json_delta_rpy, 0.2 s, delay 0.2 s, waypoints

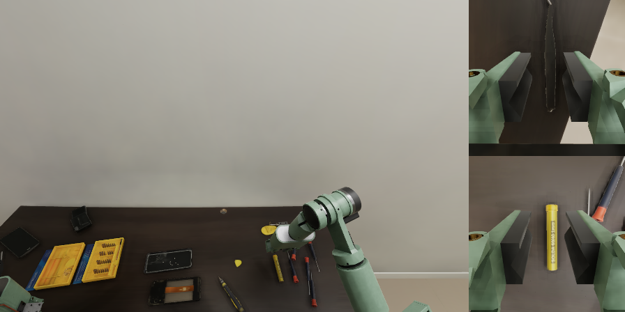R 496 -148 114, 33 4 -94, 10 -100 -1, 25. L 303 541 40, 1 -1 -100, -97 -23 0, 24. Base. Camera 100 2 792, 80 0 -61, 0 -100 1

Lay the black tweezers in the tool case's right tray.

{"right": {"position": {"x": 0.0, "y": 0.0, "z": -0.2}, "rotation": {"roll": 0.4, "pitch": 0.6, "yaw": -0.4}, "grip": 0.32}, "left": {"position": {"x": 0.4, "y": 0.8, "z": -2.8}, "rotation": {"roll": -0.3, "pitch": 0.0, "yaw": -0.3}, "grip": 0.35}}
